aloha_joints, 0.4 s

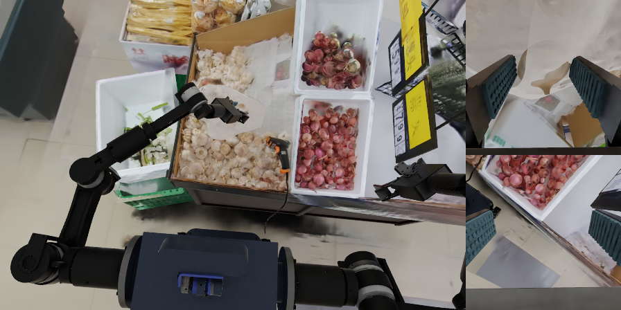R joints 51 -3 -110 101 123 -20, 300 -498 453, 29 -1 -96, 61 -77 20, 84. L joints 3 94 -45 102 -54 -10, 626 -47 191, 47 -33 -82, 66 75 8, 54. Camera 54 -45 1295, 32 1 -95, 7 -100 1
[0.046, 1.647, -0.777, 1.783, -0.945, -0.169, 0.63, 0.890, -0.053, -1.921, 1.755, 2.141, -0.345, 1.00]

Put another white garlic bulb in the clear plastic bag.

[0.082, 1.666, -0.744, 1.804, -0.918, -0.158, 0.58, 0.890, -0.053, -1.921, 1.755, 2.141, -0.345, 1.00]
